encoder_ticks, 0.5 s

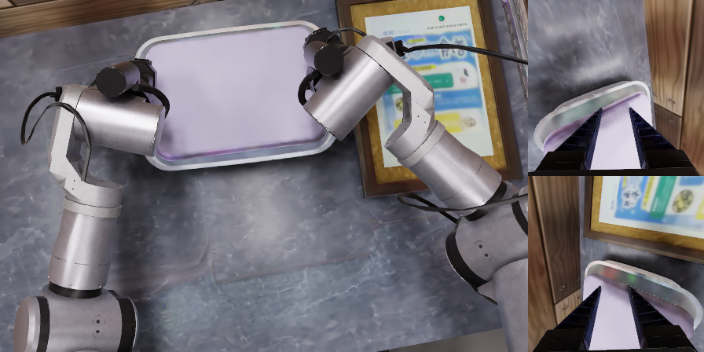R joints -65 -23 37 -65 -33 78 32, 563 -112 112, 41 -7 -91, -90 -15 -40, 51. L joints -56 26 -19 -64 30 79 -8, 574 186 108, 40 1 -91, 89 -25 39, 51. Camera 292 32 1011, 11 -2 -99, -18 -98 0
1314,1782,2469,1313,1671,2935,2409,51,1410,2343,1835,1321,2386,2946,1954,51

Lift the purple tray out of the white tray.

1311,1784,2465,1292,1663,2944,2415,50,1403,2341,1840,1304,2395,2958,1952,50
